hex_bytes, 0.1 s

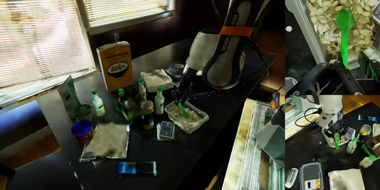R 164 455 533, -16 98 12, -94 -11 -32, 33. Camera 544, -3 60 80, 100 5 0

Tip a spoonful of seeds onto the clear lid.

7A48097DB8188DC804902
